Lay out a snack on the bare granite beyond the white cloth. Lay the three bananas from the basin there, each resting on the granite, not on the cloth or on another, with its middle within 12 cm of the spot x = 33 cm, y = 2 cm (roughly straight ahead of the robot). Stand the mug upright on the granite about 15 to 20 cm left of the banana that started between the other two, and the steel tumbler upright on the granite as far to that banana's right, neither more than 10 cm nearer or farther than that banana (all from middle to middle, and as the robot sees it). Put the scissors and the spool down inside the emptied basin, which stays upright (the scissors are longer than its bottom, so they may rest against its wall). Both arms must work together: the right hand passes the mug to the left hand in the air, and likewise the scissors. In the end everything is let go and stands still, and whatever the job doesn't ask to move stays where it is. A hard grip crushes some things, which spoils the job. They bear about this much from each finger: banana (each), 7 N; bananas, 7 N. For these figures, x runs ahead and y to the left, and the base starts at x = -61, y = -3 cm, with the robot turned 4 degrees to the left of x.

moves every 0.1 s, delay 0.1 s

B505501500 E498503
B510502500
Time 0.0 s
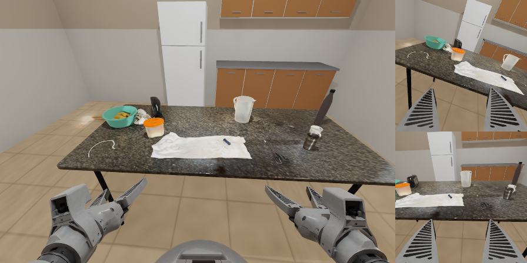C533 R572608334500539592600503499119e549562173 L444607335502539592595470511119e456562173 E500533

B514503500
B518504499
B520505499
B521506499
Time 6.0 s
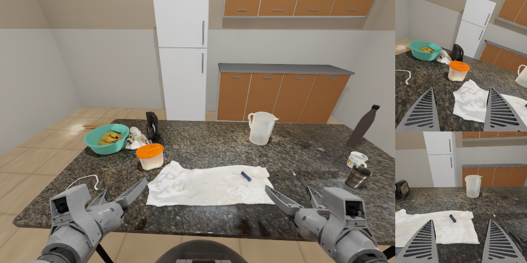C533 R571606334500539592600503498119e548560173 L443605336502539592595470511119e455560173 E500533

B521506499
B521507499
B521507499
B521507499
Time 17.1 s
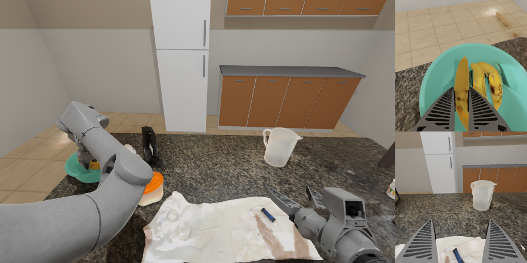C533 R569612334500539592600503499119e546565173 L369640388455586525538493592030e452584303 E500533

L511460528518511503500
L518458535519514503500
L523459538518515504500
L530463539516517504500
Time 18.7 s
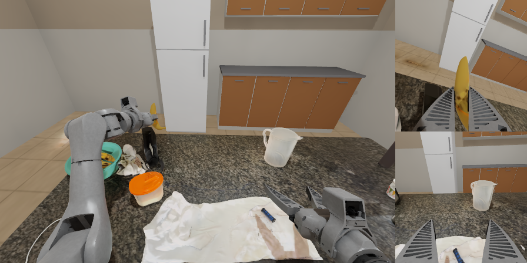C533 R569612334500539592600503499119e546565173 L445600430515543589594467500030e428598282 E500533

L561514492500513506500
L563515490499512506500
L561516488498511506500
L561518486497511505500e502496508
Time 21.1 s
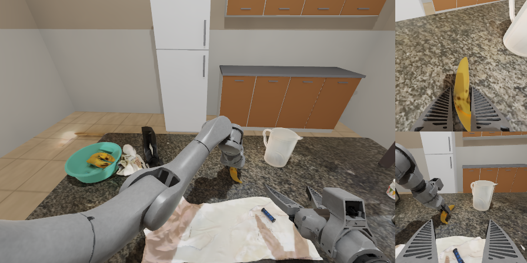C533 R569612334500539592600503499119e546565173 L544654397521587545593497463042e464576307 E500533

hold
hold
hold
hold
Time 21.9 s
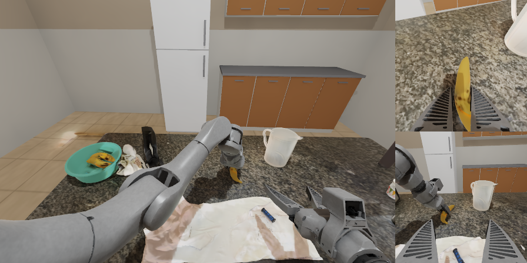C533 R569612334500539592600503499119e546565173 L543654397521587545593496463042e464577307 E500533

L497476495
L492473497502498491500
L487477501504495483500
L463478508506491483500e454538472
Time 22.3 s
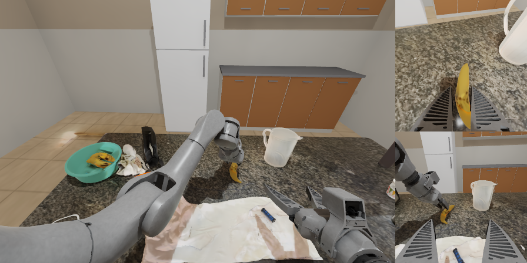C533 R569612334500539592600503499119e546565173 L542644398527583548593489466042e460581303 E500533

L451473512506489484500e453531472
L437471519508488490500
L439472516508488493500
L440473513507488496500
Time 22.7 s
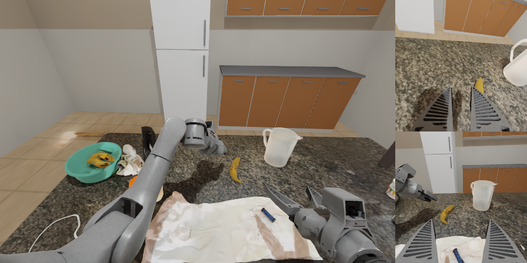C533 R569612334500539592600503499119e546565173 L522632404535572560594473477042e445593293 E500533

L440475512507488498500
L440476509508488499500
L438477508508487500500
L436480507508486502500
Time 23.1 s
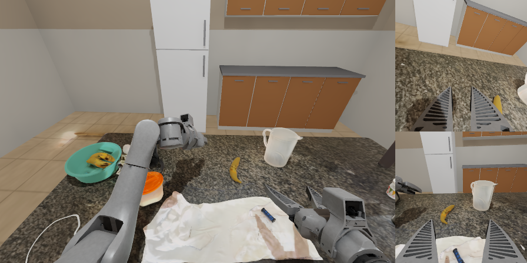C533 R569612334500539592600503499119e546565173 L498621409526564573596472491042e438598284 E500533

L434481506508485503500
L433483503508485503500
L432485502508484503500
L431489499507484504500
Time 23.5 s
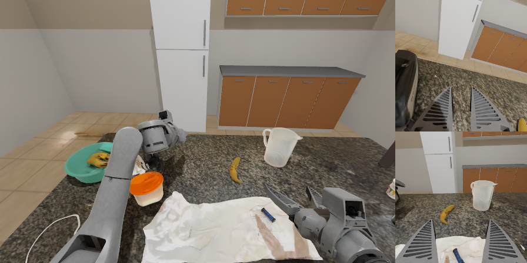C533 R569612334500539592600503499119e546565173 L473613412508555583596475508042e432601276 E500533

L431491497507483504500e503510474
L430494494506483503500e510511474
L438498491505484500500
L436502490503483500500
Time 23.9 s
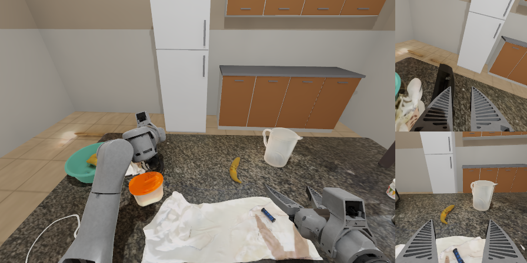C533 R569612334500539592600503499119e546565173 L444610411485547587593478528042e432604267 E500533

L434504488502482500500e515506486
L433509486499482499500e525506493
L440515485497483497500
L443521485494483495500
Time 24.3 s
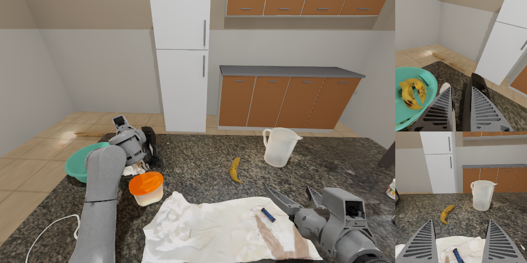C533 R569612334500539592600503499119e546565173 L417612406464546581583477550042e437606263 E500533

L441524484491482493500e526496523
L447528486487483491500e531490539
L457532489485484489500
L466532495484485489500
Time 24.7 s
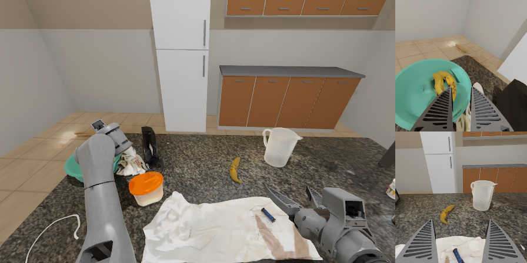C533 R569612334500539592600503499119e546565173 L392623399450561561565479573042e445604273 E500533

L470531498483487489500
L477527503484489489500e508461561
L486523509486491489500
L495515513490495492500
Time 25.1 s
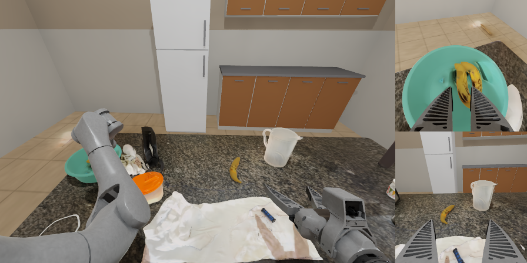C533 R569612334500539592600503499119e546565173 L378638395451581533546491588042e448592294 E500533

L494508511493497495500
L495503505496498498500
L497499502e501492508
hold
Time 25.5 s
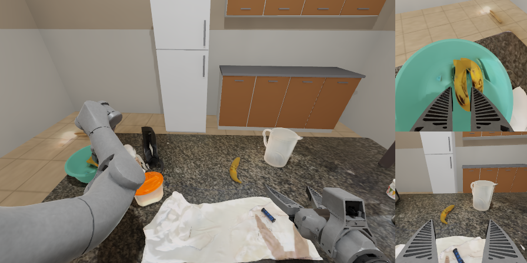C533 R569612334500539592600503499119e546565173 L376642399455586524542496591042e445583305 E500533

hold
hold
L500501499
L500501499
hold
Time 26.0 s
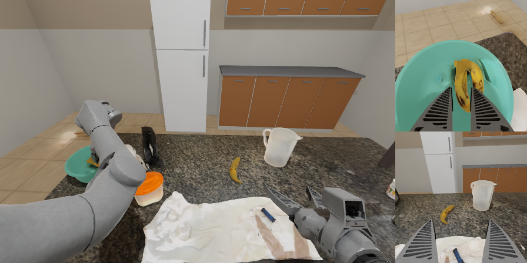C533 R569612334500539592600503499119e546565173 L376642399455586524541497591042e446582305 E500533

hold
L493506502500498499500
L485511505500497499500
L482514506500497500500
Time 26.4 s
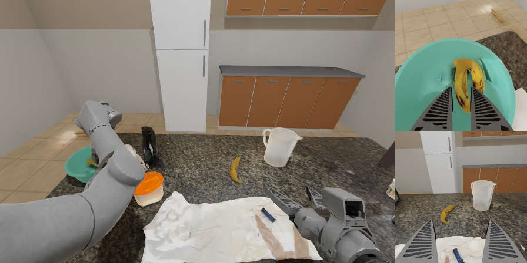C533 R569612334500539592600503499119e546565173 L375644399456587523541496591042e445581306 E500533

L485515505e495494505
L490516503e501496504
L498512506
L499512503
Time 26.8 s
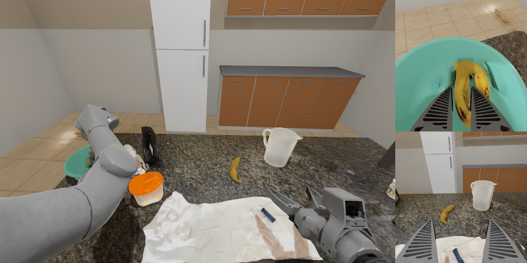C533 R569612334500539592600503499119e546565173 L370650401455587522539497592042e442580307 E500533

L497512499
L498509498500499501488
L498504499500499501488
L499501500500500500494
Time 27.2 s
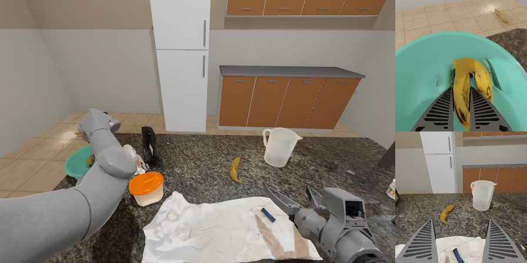C533 R569612334500539592600503499119e546565173 L370654401455586522538496592033e441580307 E500533

hold
hold
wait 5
L501501500500500500507
L501500500500500500507
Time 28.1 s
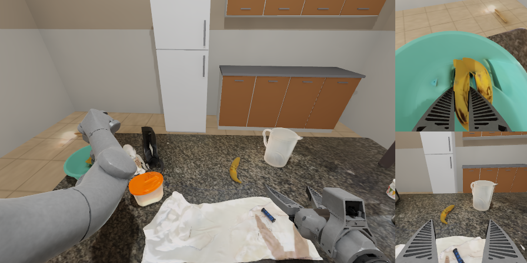C533 R569612334500539592600503499119e546565173 L370654401455586522538496592032e441580307 E500533

L501500500500500500505
hold
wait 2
L500500500500500500492
L500500500500500500492
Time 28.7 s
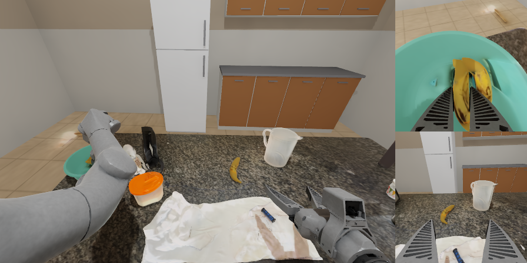C533 R569612334500539592600503499119e546565173 L370654401455586522538496592036e441580307 E500533

L500500500500500500495
hold
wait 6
L500499494
L500498489
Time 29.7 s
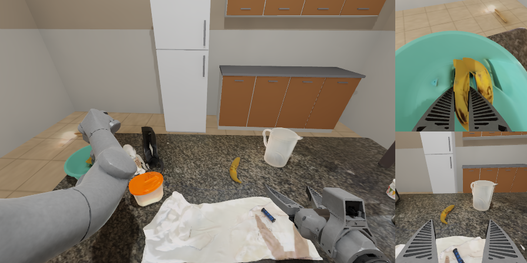C533 R569612334500539592600503499119e546565173 L370654401455586522538496592031e441581306 E500533

L499496486
L499495486
L499487489e514500501
L499479491e514494505
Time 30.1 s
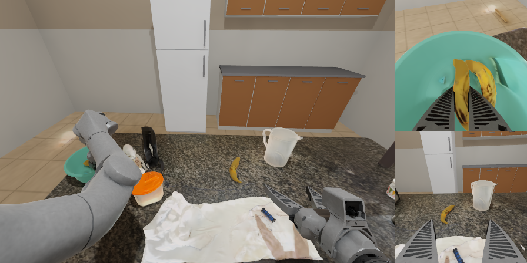C533 R569612334500539592600503499119e546565173 L370652396455586522539497592031e445583305 E500533

L499473497
L498474499
L497484498
L497493499
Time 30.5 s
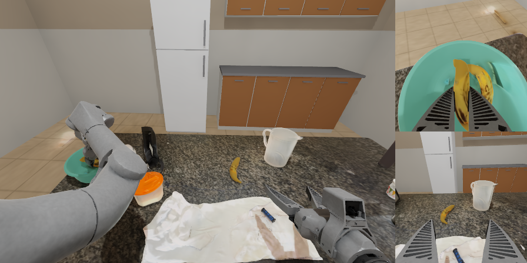C533 R569612334500539592600503499119e546565173 L370644394455586523539496592031e448581306 E500533

L497498498
L497499497
L497499497
L497499497
L498500499
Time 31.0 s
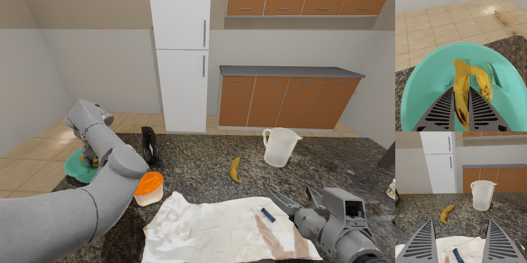C533 R569612334500539592600503499119e546565173 L370643394455586523539496592031e448580307 E500533

hold
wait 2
L501489502504502501500
L502478503507505502500
L511465513512510504500
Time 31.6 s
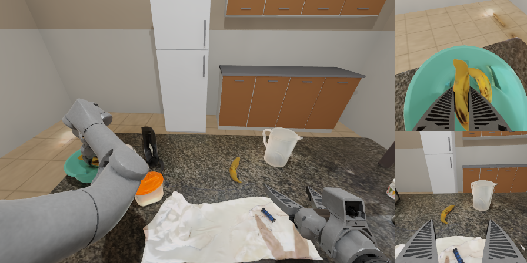C533 R569612334500539592600503499119e546565173 L369639394454585526540494591031e449582306 E500533

L518456521516513505500
L524460522515514504500
L525468519512513503500
L531471523510513503500
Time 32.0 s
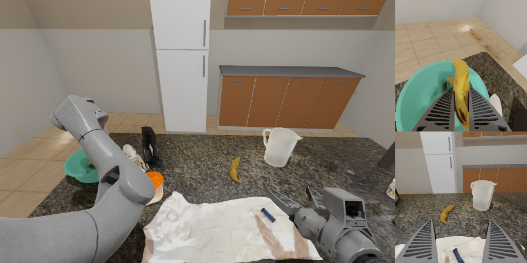C533 R569612334500539592600503499119e546565173 L376622403456574550556479580031e451588299 E500533

L534470524510514503500
L541472524510516504500e480517478
L544473523510517505500
L555477524509518504500
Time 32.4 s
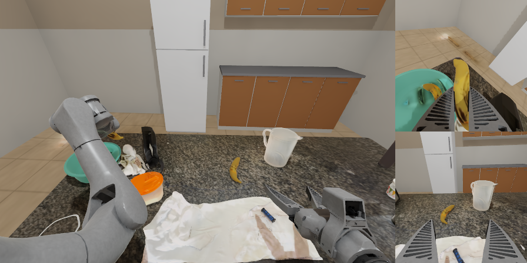C533 R569612334500539592600503499119e546565173 L392609414465563569572471563031e446594292 E500533

L557481521508517504500
L562486518507517504500
L563490515506517503500e482508484
L565496510505517503500e480507485
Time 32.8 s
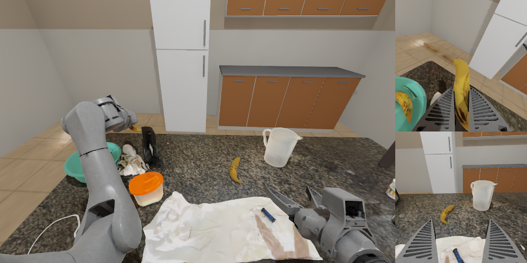C533 R569612334500539592600503499119e546565173 L418601423482553582587469539031e443597287 E500533

L559502505503515504500
L565506501502515504500
L567507499501515504500
L566512495500515503500e489501494
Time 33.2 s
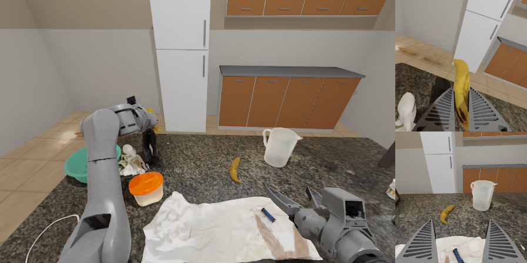C533 R569612334500539592600503499119e546565173 L444602425497550587595474518031e438599283 E500533

L564514493499514503500e489500496
L560521489497513504500
L562522487497513504500
L563525484496512504500
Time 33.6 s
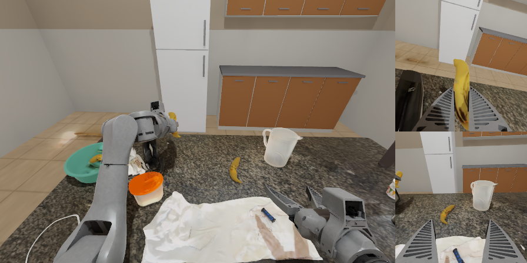C533 R569612334500539592600503499119e546565173 L470607422512551585598479499031e436599282 E500533

L560528482495511505500
L557531481493511505500e504496509
L557533479492511505500e505494512
L552534479492510506500
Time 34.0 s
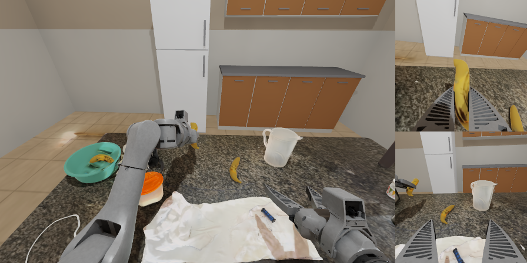C533 R569612334500539592600503499119e546565173 L494619415521559578598485485031e439598285 E500533

L553536477491510506500
L552539475489510507500
L549540475487510508500
L542541478486509508500e521479528
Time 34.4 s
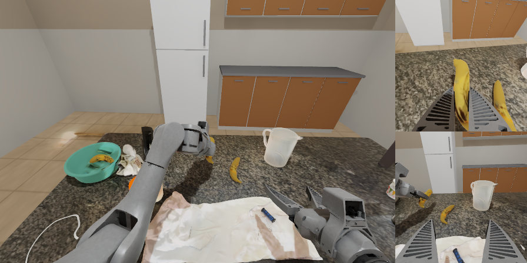C533 R569612334500539592600503499119e546565173 L514634405524571566596492474031e446595290 E500533

L536541481485509508500e518473532
L520533490488506507500
L513522494491505505500
L507516497495503502500
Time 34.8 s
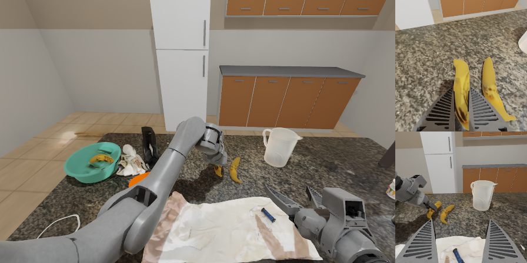C533 R569612334500539592600503499119e546565173 L525650399522584549594496465030e452587300 E500533

L503514500e493491510
L501508501500500500514e492495506
L496503502500499500514
L499500501500500500508
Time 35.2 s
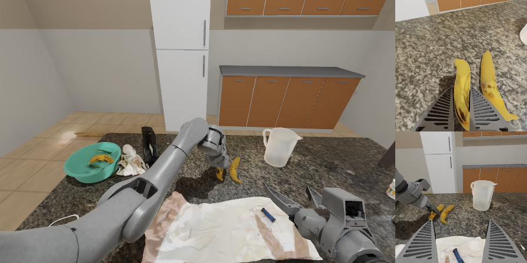C533 R569612334500539592600503499119e546565173 L527654398521586546593497464039e452583304 E500533

L502500499
L502501499
L502501498
L502501499
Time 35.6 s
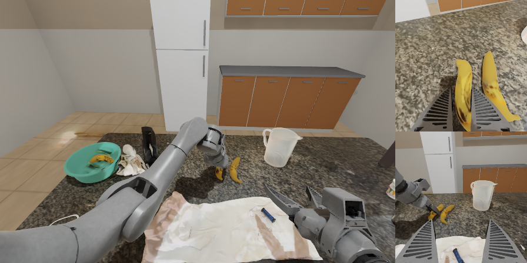C533 R569612334500539592600503499119e546565173 L526654399521586546593497464043e451583304 E500533

hold
hold
hold
hold
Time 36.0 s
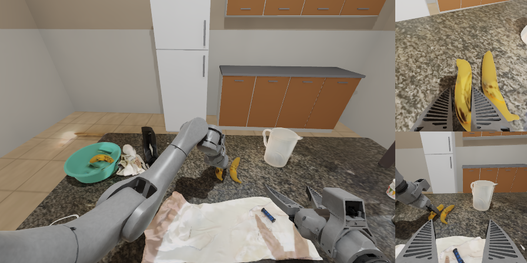C533 R569612334500539592600503499119e546565173 L526654398521586546593497463043e451583304 E500533

L499488497
L498477494
L496477495504496496500
L493483499508491492500
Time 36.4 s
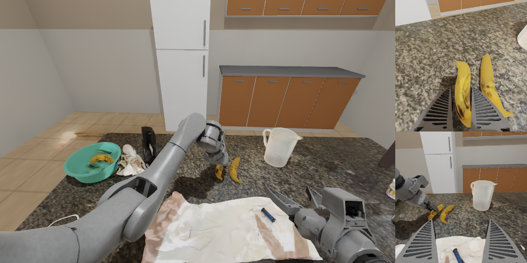C533 R569612334500539592600503499119e547565173 L526648398522585547593496465043e451585302 E500533

Re507499498 L478479503511486489500
Re508499498 L464471507513483488500
L451466509513482489500
L445465509511483491500
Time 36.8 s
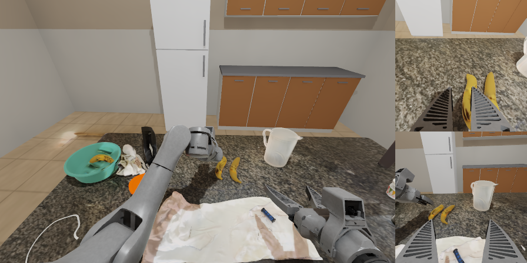C533 R568611334500539592600503499119e548565173 L517636400524573565597485481043e446596288 E500533

L440466511510484493500
L440468511509484495500
L437471510508485496500e501511476
L437472510507485497500e505509479
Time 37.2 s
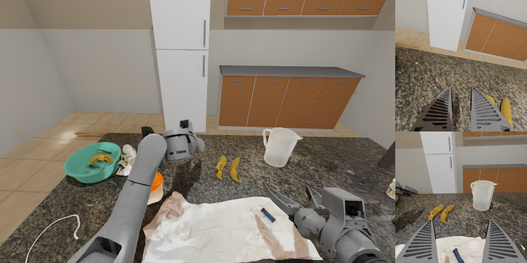C533 R569612334500539592600503499119e548565172 L493622406514560578597476501043e440602277 E500533

R513502497499500499500 L441477507506486497500
R525504495499500498500 L438478507505486498500
R542506489497501498500 L432482507504486498500e503504490
R555506485497502498500e513505501 L432485507504486499500e506503493
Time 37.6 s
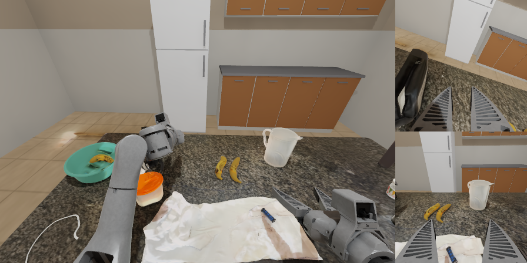C533 R577612332501540592600501499119e550566173 L467612410500553585594472518043e440604271 E500533

R561506483496503498500e518506501 L436492505502486499500
R562506483496503498500 L434495504502486499500
R562507483496504500493 L430499504501485499500
R563508484496506501493 L429505503499484499500e506499505
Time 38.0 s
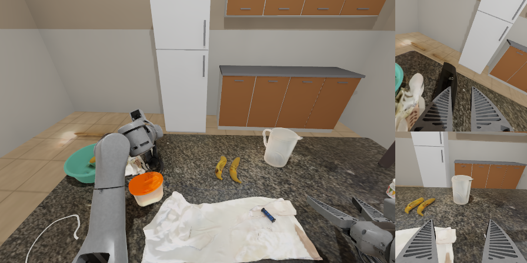C533 R602614325506544589600497494117e556569174 L441609412485551585588469535043e440605270 E500533

R563509486496506501494e529511507 L431511502497484498500e510497511
R563510487495506501500e534510508 L438515501496485497500
R564511489495506501495 L438521499494484497500
R563512491495506502500 L436525498493483496500
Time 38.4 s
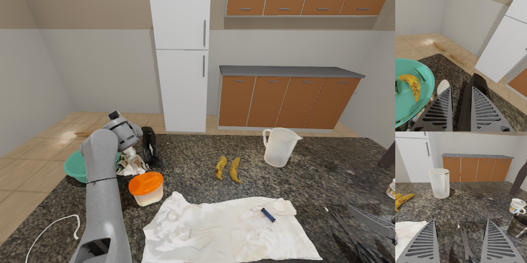C533 R630617318515550585599497485109e568573177 L413614413468555577577469555043e442603274 E500533

R564513493495507503495 L440530498490482494500
R564514496495507503500 L443533498488482493500e511479542
R564517500494507503495 L453533500487482492500e512471550
R564519503494508504500 L467534503485483490500
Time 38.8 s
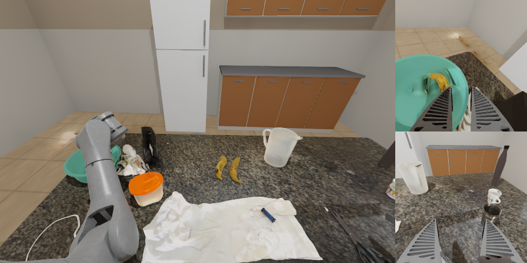C533 R657623314522557580597499475103e583577184 L387628410455569557557474578043e442597286 E500533

R558520508494507503500 L475527505486485490500
R552520512494506503500 L479519505487487492500
R535518516495505502500 L486510505490490494500e495458539
R520516517496503502500 L496502508493493495500
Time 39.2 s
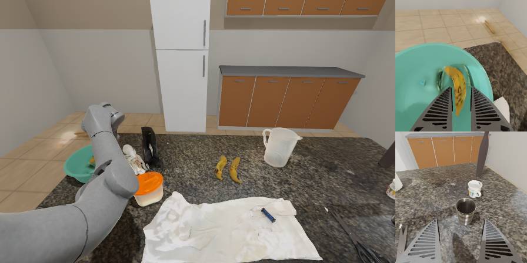C533 R680631315527564572594500465101e598580195 L376642409455583531537485592043e441583304 E500533

R506509512498501502500 L502497508497497498500
R501503506 L499496503
R497503502 L498500499
R497503501 L498500498
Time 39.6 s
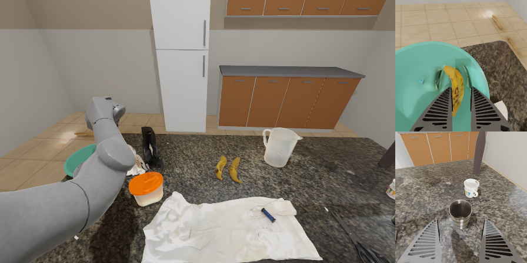C533 R684633319528566570593500463101e603581201 L376642412456586526533488594043e439575310 E500533

R497503501 L498500498
R497503501 L498500498
R498502501 L498500498
hold
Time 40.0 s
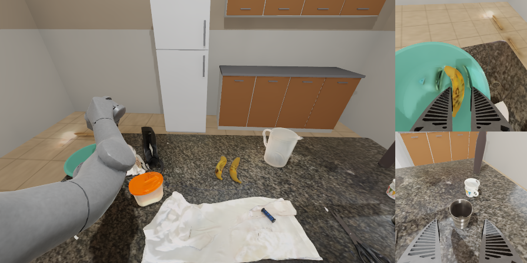C533 R683634319527566570593501463101e603581201 L376642412456586526533488594043e439575310 E500533

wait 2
L494504500500496500500
L488508500500492499500
R504509508 L488513502500493499500
R508517517 L490515504500496500500e492488506
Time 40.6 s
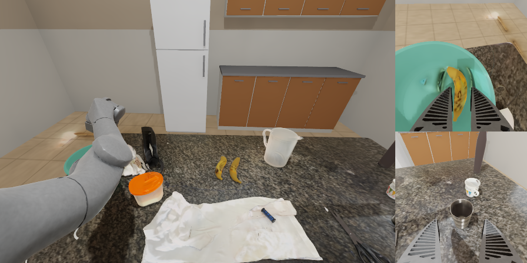C533 R683635319527567569593501463101e603581202 L373644411455586523526489596043e437573312 E500533

R512518525 L493517504e495492504
R513517529 L499514507
R512514525 L499513504
R511509520 L499514501
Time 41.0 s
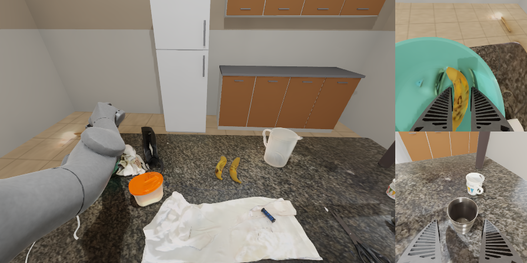C533 R685644327526568569593502463101e606584209 L370651412454586521524489596043e434570313 E500533

R507502512501500499460 L500509501501500500485
R504498506500500499460 L501503501501500500485e503500501
R503497502500500499470 L501501500500500500493
R502499500500500499487 L503501501
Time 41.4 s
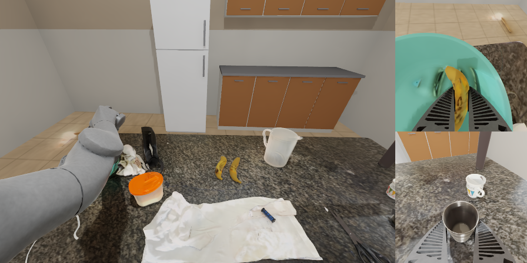C533 R687646332527567569593501463065e607585214 L369653412453586522524489596030e433570313 E500533

R501500500500500499487 L503501501
R501499500500500499487
hold
hold
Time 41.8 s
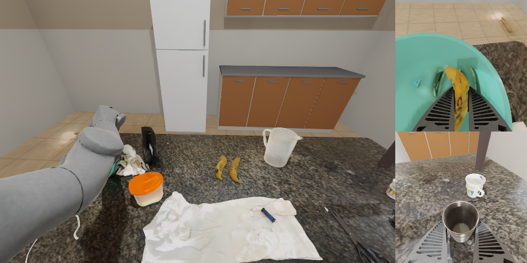C533 R688646331527567569593501463065e607585214 L370653412453586522524489596030e434570313 E500533

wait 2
R501491500 L501496498
R501483500 L501490496
R500482499 L501483495
R498485498 L501478497
R498492498 L501479499
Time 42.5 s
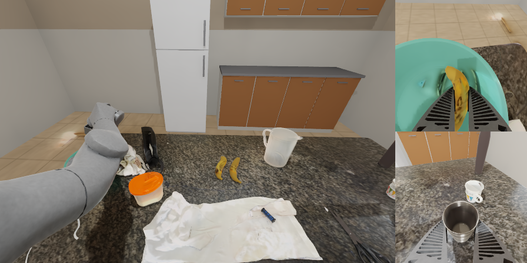C533 R688640332528566570593500463065e608584213 L370649411454586521524489597030e437571313 E500533

R499498498 L500481500e515492507
R499501497 L501488501e512492506
R499501498 L504491506
R499502498 L501496503
